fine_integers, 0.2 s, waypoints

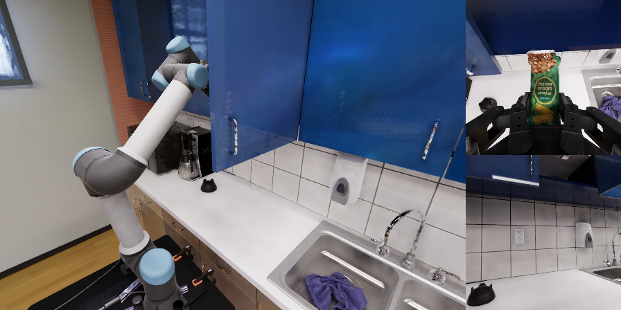R 449 137 708, 66 -6 -74, -9 -100 0, 36. Camera -235 -624 872, 65 65 -38, 71 -71 0
44904,13662,70790,29021,-1328,11098,3556

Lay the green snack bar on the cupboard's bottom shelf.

49343,13081,71127,29024,-1291,11089,0
